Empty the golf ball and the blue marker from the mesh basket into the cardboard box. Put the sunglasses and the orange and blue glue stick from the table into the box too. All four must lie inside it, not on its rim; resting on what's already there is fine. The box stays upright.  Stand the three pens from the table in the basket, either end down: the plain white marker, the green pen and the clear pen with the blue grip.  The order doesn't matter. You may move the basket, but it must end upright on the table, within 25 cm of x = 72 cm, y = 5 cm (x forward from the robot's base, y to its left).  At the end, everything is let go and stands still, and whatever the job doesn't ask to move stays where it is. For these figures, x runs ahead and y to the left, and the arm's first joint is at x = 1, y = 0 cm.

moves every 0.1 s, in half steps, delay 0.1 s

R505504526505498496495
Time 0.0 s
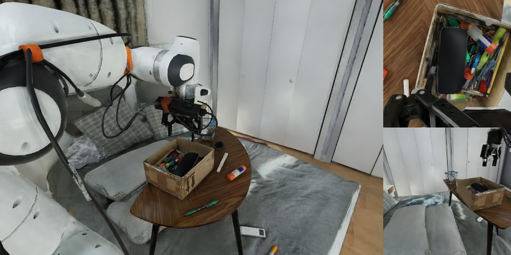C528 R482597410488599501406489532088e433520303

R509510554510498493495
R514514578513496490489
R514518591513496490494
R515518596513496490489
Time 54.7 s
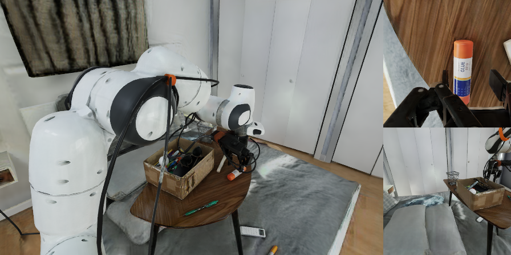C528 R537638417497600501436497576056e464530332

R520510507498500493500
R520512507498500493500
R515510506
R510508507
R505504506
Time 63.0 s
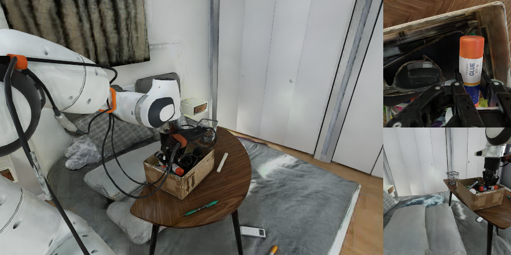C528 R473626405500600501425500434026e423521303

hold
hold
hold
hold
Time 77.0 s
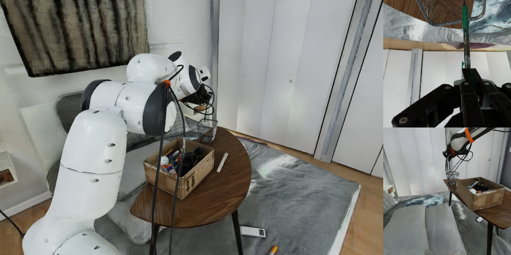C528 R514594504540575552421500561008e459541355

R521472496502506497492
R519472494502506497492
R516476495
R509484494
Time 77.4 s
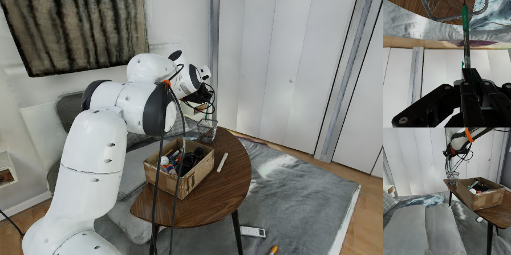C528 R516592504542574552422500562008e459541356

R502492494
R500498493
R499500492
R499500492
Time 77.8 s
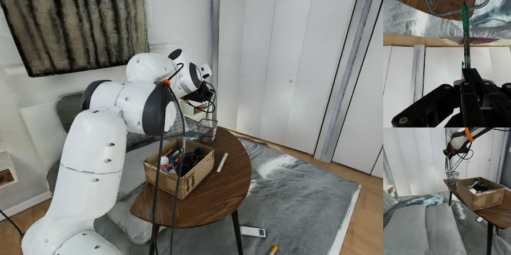C528 R517590505542574552422500563008e459541356

R499500494
R499498494
R498500496
hold
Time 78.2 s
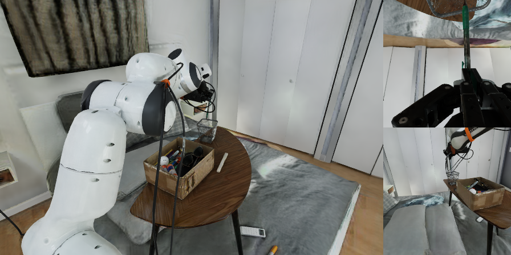C528 R517590504543574552423500564008e459541356

hold
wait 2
R496520495502500501492
R496538492
R493560490503500502492
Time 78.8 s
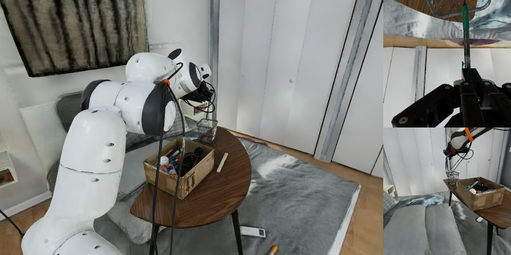C528 R517591504543575551423500564008e459541355

R488576489506500502492
R487584488506500502492
R485582486506498502492
R487560490
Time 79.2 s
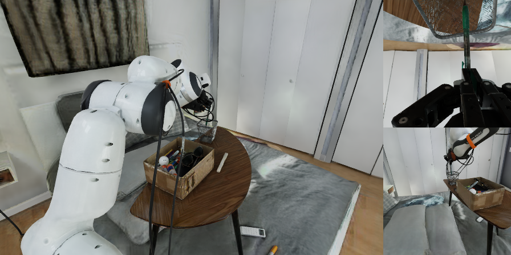C528 R516603502543575551424500565008e459541355

R488548493
R490540497
R490536497
R490532500
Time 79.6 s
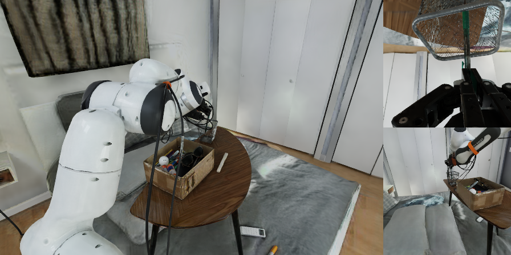C528 R515611500543575551424499565008e459541356

R492528501
R492518504
R494516505
R492516507
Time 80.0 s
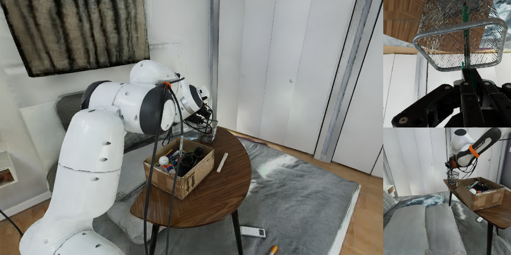C528 R514615499543575551424499565008e459541356

R492520507
R492522507
R494520508
R496514509504496501522
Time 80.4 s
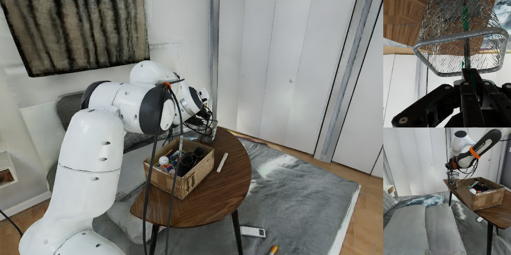C528 R514617498543575551424500565008e458541356

R496510512504496501522
R496506512506496502521
R495506514506496502512
R495506514
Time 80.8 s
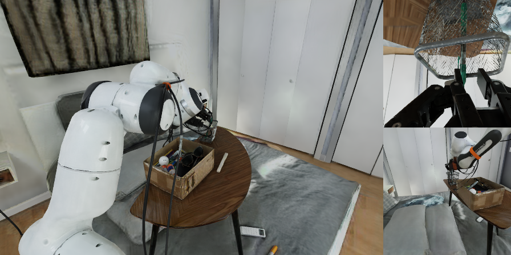C528 R514617498543575551424499565028e458541356

R497508510
R498506509
R501504506
hold
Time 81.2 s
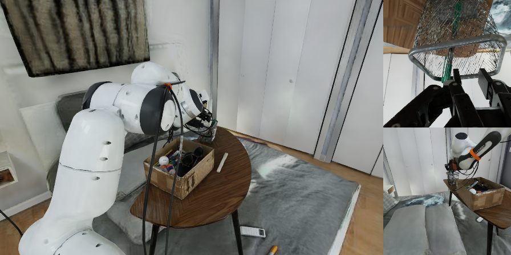C528 R513619499542574553423498564030e459542356

R502496501
R502496501
R502496501
R502496501
R502496501
hold
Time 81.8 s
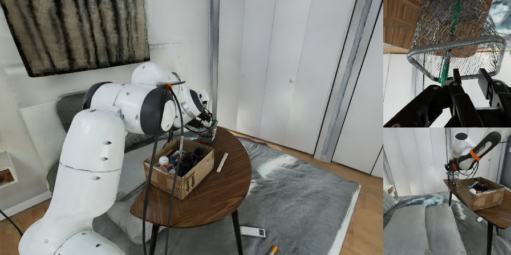C528 R513619499541574553423497564030e459542357

hold
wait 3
R496486492
R491472486
R487460468493500502500
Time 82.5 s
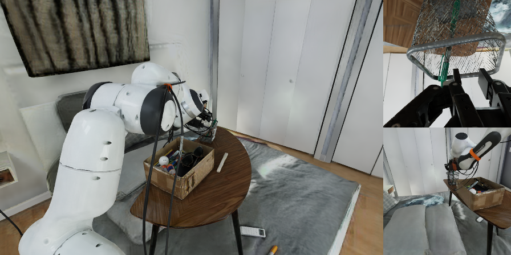C528 R513618500542573554423497564030e459542356

R484452448486498505500
R489464422473496512500
R492480401464492518500
R497496388457490520500
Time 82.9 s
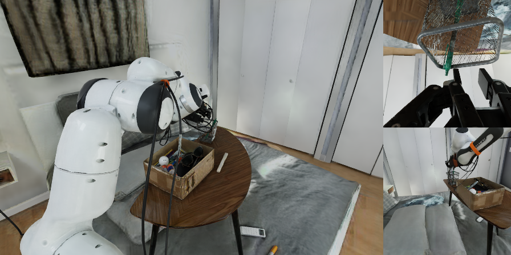C528 R514612495540577549423499564030e458539353

R498508383456488522500
R498522389455486524500
R498528393454484525500
R503538402454484525505
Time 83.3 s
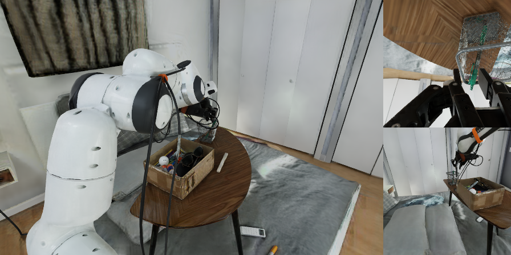C528 R517612480532589533422505562030e458535348

R508540413455484526505
R512544424456484529506
R514552435456484532500
R517560448456484532500
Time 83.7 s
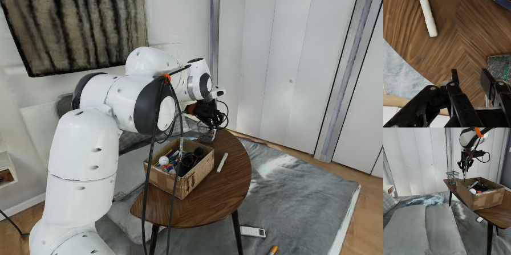C528 R521618465522597511418512556035e461536347

R518566456456484535500
R520568463456484535500
R522568467459484534500
R515550484471488528500
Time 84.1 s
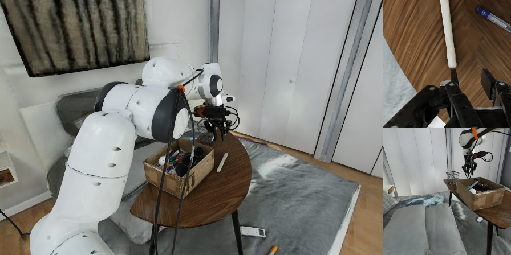C528 R525625456512599490415515550036e467543353

R514544488474488525500
R510536490476488522500
R507530490477488520500
R506526495481488516500
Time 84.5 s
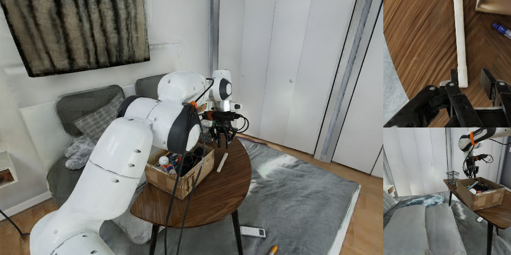C528 R529634450500596473411513545036e473556361

R504524501486490512500
R501522506491492508500
R497520508495492506500
R495516506495492506500
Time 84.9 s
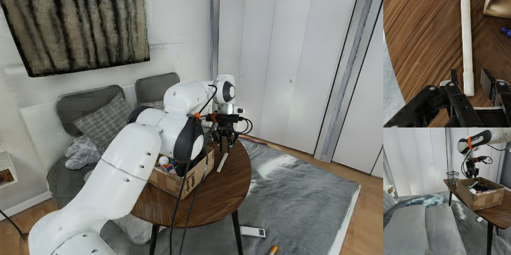C528 R531638448497594467410512543036e475565366

R495514504495492506500
R496514502498492506500
R496512502498492506500e500518510
R494508501498492506500
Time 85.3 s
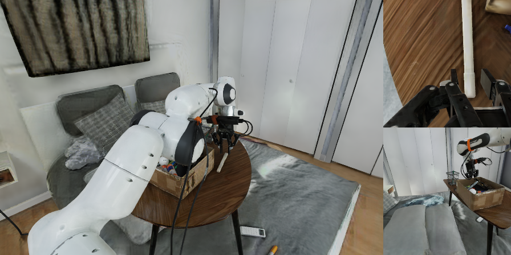C528 R531641448496594465410512542036e476568368

R493502502499492504500
R491500506499492504500
R491498506499492504500
R491498506499492504500
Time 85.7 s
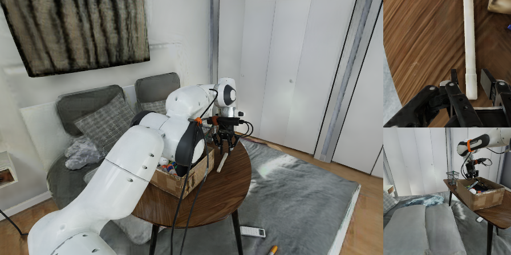C528 R531642448496594465410512542036e476569368

R490500503499494504500
R493500502
R494500501
hold
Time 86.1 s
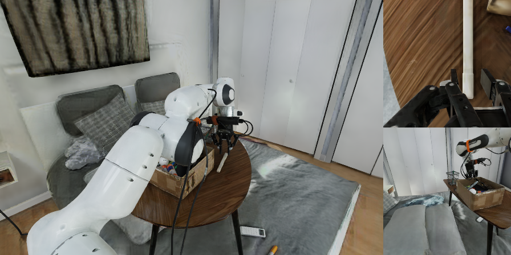C528 R531641449497593464408512538036e475569369

hold
hold
hold
hold
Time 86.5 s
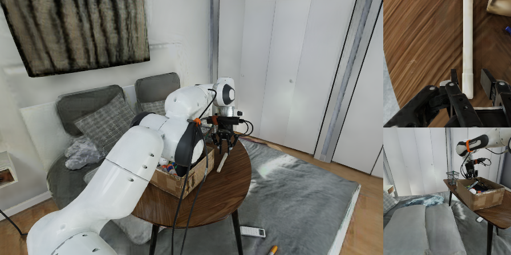C528 R530641449496593464408511538036e475570369

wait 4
R501506498
R500510500
R500522500
R499532502
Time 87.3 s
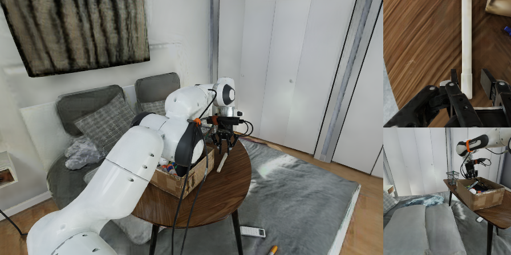C528 R530642449496593464408511539036e475570369

R499534502
R499532504
R501522506503502500463
R502514504504502498463
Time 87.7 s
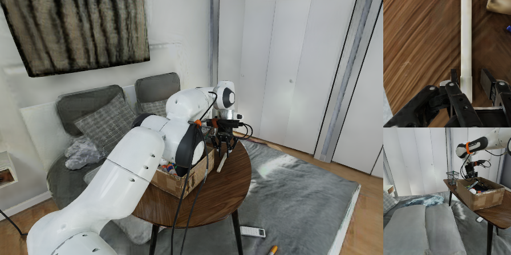C528 R530645448495593463408510538035e476571370

R502508504504502498466
R502506504504502498476
R502506504502502497485
R502506504502502497486
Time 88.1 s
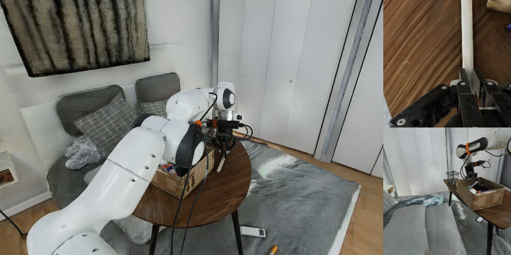C528 R530646449495593463408510538014e476572370

R502506504502502497486
R502506501
R500506500
R500504500
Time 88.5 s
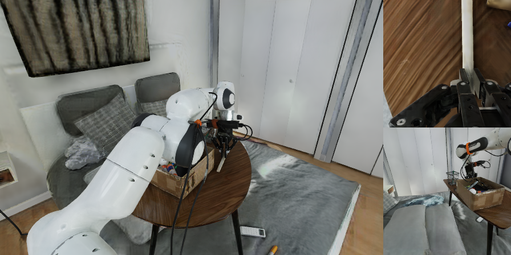C528 R530646449495593464408510539014e476571369

R500504500
R500488500
R501470498502502501490
R507428500507500498490
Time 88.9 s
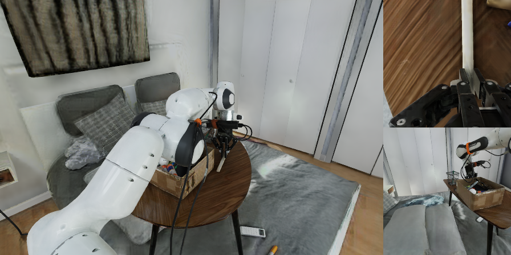C528 R530646449496593465409511539014e476569369

R512386501514500495490
R513346500519498494490
R511324496524498495490
R508320493524496495490
